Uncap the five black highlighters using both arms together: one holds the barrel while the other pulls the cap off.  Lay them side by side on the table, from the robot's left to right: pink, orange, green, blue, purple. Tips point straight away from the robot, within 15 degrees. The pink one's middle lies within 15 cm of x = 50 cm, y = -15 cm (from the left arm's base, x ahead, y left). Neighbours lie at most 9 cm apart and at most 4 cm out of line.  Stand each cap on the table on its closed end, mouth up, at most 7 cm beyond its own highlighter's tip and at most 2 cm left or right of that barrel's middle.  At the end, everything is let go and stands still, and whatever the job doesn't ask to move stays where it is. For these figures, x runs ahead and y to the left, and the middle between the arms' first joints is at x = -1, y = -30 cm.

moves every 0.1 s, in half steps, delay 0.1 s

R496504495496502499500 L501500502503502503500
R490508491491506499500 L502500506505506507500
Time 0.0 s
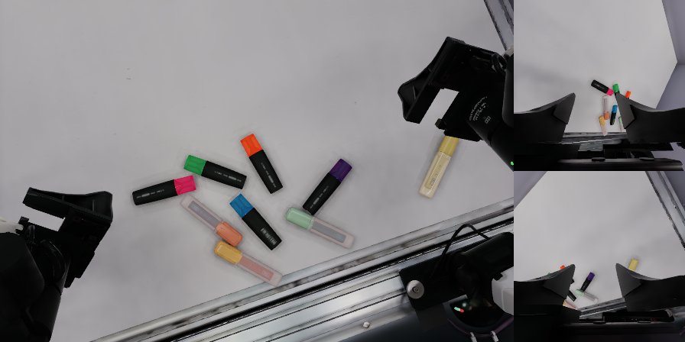C582 R561638297486569571594531488090 L443656254487573567556450566088

R474524473480514499500 L507498513510512516500
R460534459474522499500 L509490524519518525500
R462526460478526499500 L509484531522518526500
R467520461480532499461 L505478537527518529500
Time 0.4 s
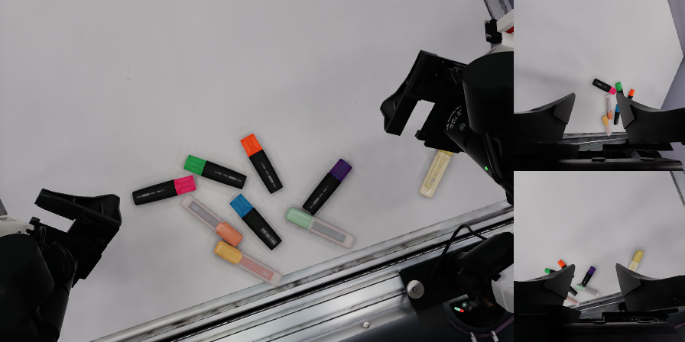C582 R555645292488577562595528485090 L444658254487573568562453563088

R468516463480536499461 L503472544528518530500
R462520458478538499472 L503472545530518532500
R456528454476538498500 L506472547531520534500
R459530451476540498500 L504472547531520534500
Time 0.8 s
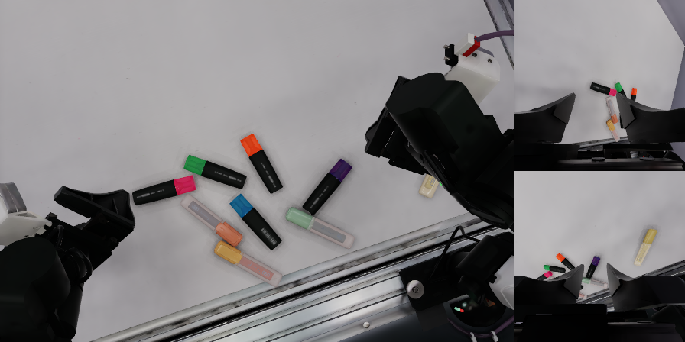C582 R547651284494586551593523472051 L446658257487565575573456552088

R460530453478540497500 L504472547531518534500
R457530452478538497500 L505470549531518534500
R455530452477538495500 L507470549533520533500
R455528450475536496500 L509468548532520531500
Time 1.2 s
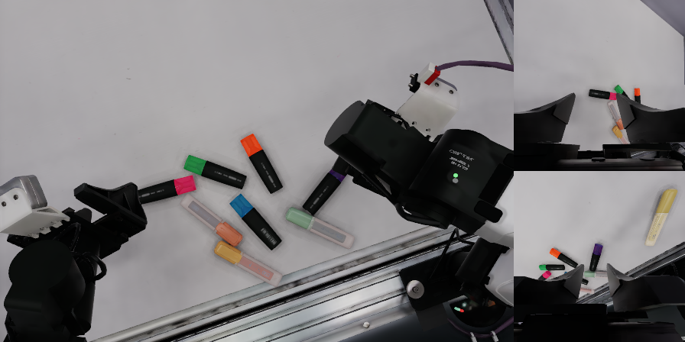C582 R538659274504593538588514455051 L448658262487555582585463538088

R451532447470536498500 L509466550536522534500
R451536441466538499500 L515462554537526538500
R466522457472530499500 L512462547534520530500
R478526468478524499500 L513458548535522532500
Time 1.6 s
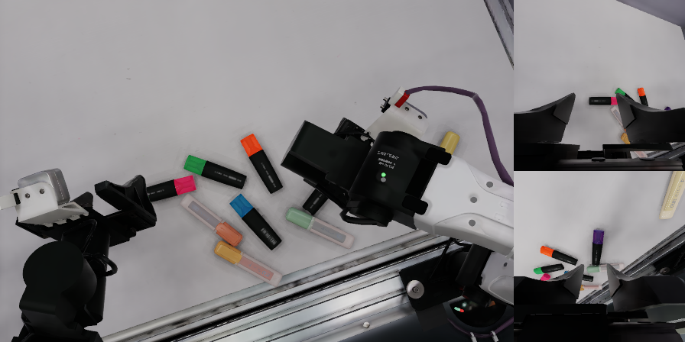C582 R532665268509596525582507443051 L449659266490547588592472526088

R486526478485518501500 L516456550539524533500
R490530484489514500500 L521458554541530538500
R496534489493508498500 L528460556542534540500
R503528490495504498500 L531450557545536541461
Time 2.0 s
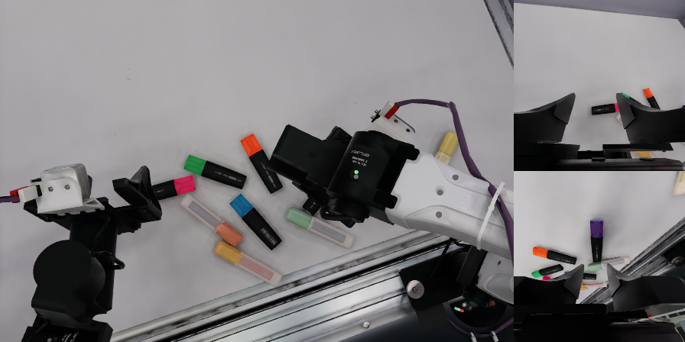C582 R529669266510598517577503436051 L450659271492538592598485514088

R506518492 L533442558549538542461
R504508494 L533438556551538541471
R504506494 L535440556551538541500
R508506493 L531438552551538541500
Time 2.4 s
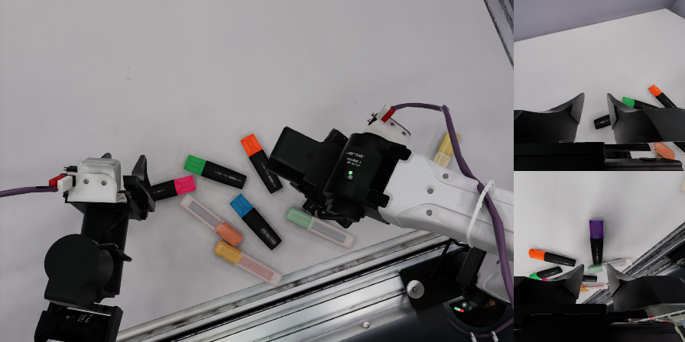C582 R528672265510598517576503436051 L453660278503526596600504496049

R508506493498502494500 L531436552551538541500
R508506493498502494500 L529434551553538541500
R509504495 L527432552553538543500
R509502497 L528428556553538543500
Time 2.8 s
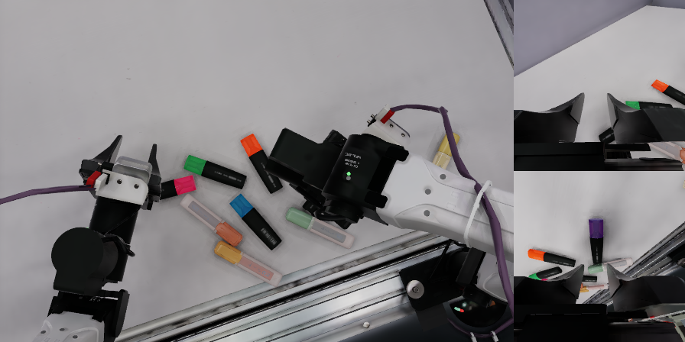C582 R528672265510598516576503435051 L457661284518516597594526478049

R506500498 L530420559555538542500
R506500498 L530414561559538541500
R506500498 L530420559557538541500
R504500499 L530430553553538543500
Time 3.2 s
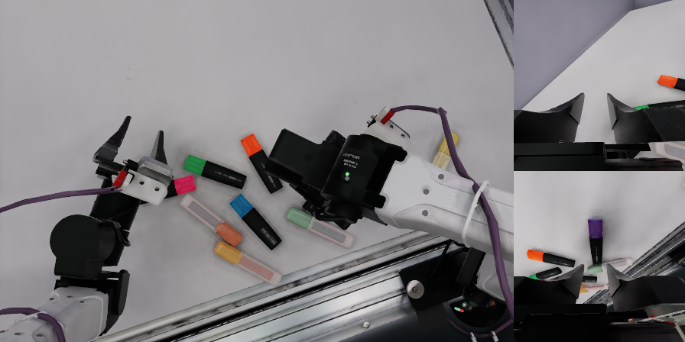C582 R528673265510598516576503435051 L460659290531508595584544469049

L531432552552538543500
L531436551552538543500
L530444549550538544500
L529452547548538545500
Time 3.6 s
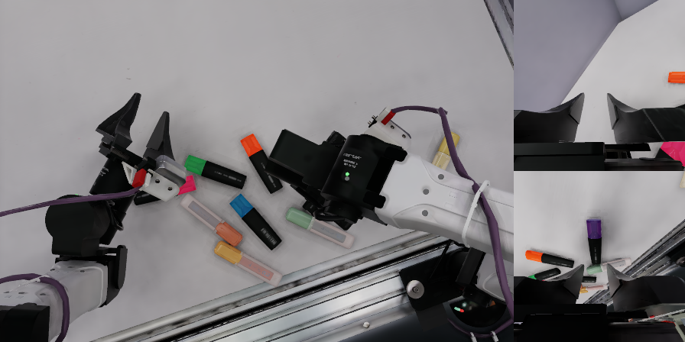C582 R529673265511598516576502435051 L464656297547500588568563464049

L529456545546538545500
L528456543546538545500
L527464541541538545500
L527476539536536542500
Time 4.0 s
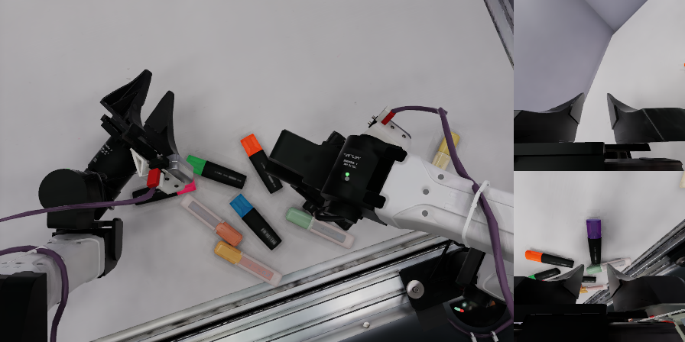C582 R529673264511598516576502435051 L467652304562495579548581467049

L524486536531532540500
L519492529525526534500
L515496524521524529500
L513496523518522526500
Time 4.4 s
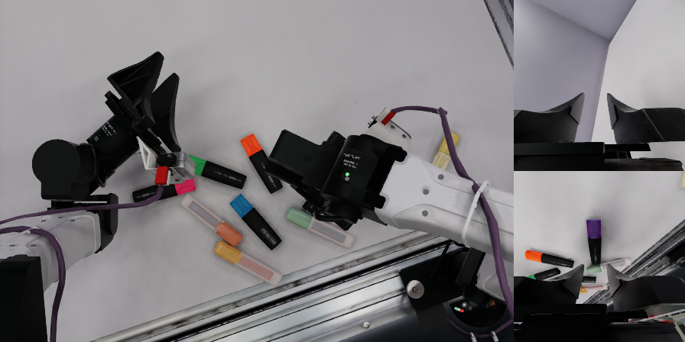C582 R529673264511598516576502435051 L471650309573497568528592474049

L511496524518520526500
L508496523516518522500
L505496520516516522500
L505498520514518522500
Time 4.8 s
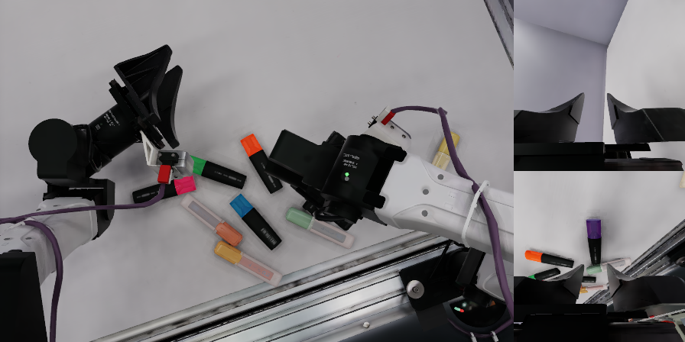C582 R529673264511598516576502435051 L473649311579500561516597479049

L502498516510514517500
L500496513508510512500
L499498509504506505500
L496496508
